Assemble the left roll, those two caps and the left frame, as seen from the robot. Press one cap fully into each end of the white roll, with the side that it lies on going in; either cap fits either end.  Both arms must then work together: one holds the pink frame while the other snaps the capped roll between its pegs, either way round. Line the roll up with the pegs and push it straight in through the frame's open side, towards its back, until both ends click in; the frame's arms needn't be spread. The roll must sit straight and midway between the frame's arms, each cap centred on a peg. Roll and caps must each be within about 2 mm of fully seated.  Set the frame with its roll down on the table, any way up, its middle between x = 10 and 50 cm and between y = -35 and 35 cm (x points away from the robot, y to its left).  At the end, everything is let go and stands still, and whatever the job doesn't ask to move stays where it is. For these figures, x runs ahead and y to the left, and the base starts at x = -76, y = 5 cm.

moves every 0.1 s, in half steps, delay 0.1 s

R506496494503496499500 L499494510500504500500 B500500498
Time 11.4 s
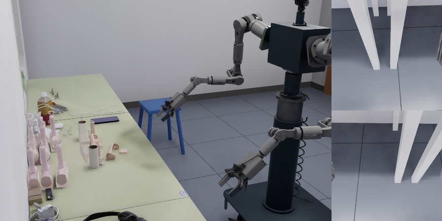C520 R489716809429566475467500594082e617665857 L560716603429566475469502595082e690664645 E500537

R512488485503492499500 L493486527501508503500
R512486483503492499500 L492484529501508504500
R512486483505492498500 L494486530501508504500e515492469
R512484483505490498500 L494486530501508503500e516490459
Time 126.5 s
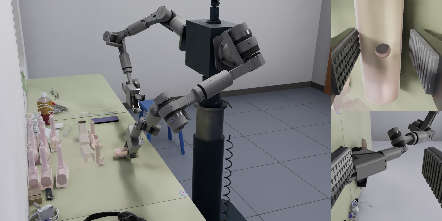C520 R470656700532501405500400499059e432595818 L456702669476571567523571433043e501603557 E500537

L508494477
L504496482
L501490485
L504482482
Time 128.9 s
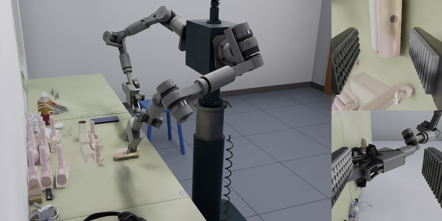C520 R470656700532501405500400499059e432595818 L459687654476571567523571433043e504589542 E500537

hold
hold
hold
hold
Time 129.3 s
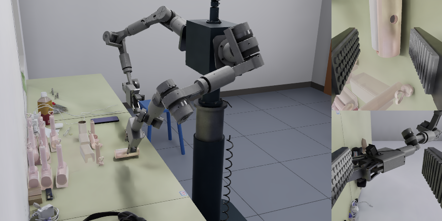C520 R470656700532501405500400499059e432595818 L459687654476571567523571433043e504589542 E500537

hold
hold
hold
hold
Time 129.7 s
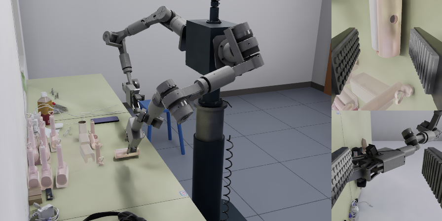C520 R470656700532501405500400499059e432595818 L459687654476571567523571433043e504589542 E500537

done
